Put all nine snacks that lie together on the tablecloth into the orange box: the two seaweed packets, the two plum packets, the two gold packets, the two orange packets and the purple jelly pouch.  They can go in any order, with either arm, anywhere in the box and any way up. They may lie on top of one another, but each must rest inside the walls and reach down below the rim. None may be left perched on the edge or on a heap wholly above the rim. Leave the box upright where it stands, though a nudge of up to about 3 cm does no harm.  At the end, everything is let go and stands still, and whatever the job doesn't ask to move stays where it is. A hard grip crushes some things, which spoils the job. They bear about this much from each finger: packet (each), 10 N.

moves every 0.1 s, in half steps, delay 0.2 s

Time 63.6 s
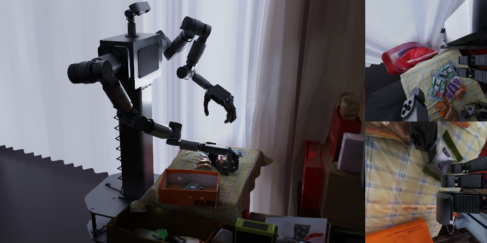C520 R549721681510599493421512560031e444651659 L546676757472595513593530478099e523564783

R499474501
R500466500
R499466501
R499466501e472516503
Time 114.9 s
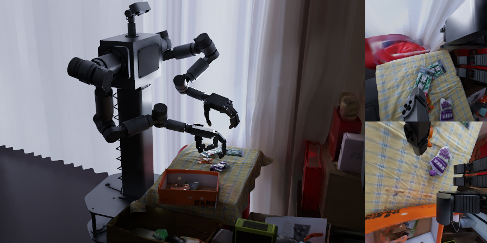C520 R531701687504600501421502562079e415663661 L549683744490600502599510489096e537595793

hold
hold
hold
hold
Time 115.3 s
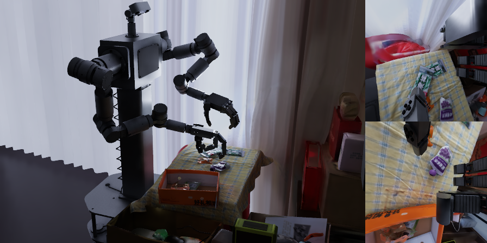C520 R531701687503600501421502562079e416663661 L549683743490599502599510489096e537595793

R511506492497498500507
R523514480497496500507
R541524468496494499516
R553534456493492499514
R540540466494494500509
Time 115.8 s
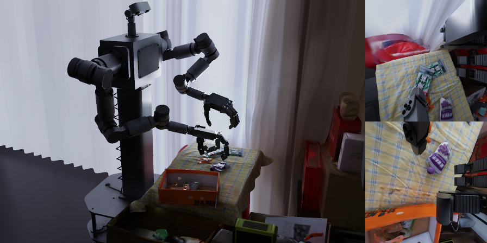C520 R535704683504600500420503560091e419663658 L549683743490599502599510489096e537595793

R524542479497498500505
R511538492
R504532496
R500528500
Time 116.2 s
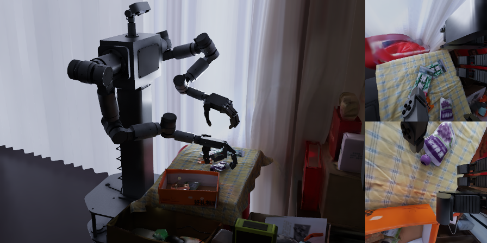C520 R541714677504600497418504558099e425662654 L549683743490599502599510489096e537595793

R500526500
R510514490
R518502482
R521498479
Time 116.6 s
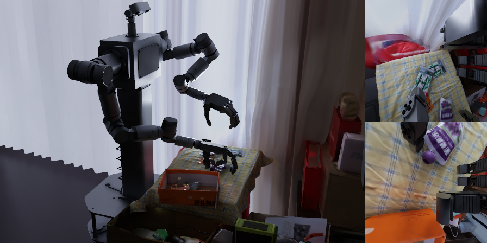C520 R542718676504600497418505558099e428661654 L549683743490599502599510489097e537595793

R523500480
R526500480
R526500480
R500500500500500500500
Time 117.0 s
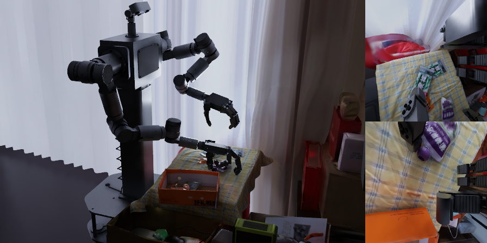C520 R546717675504600499418504557102e431660652 L549683743490599502599510489097e537595793

R500500500500500500500
R506510486
hold
R496502504
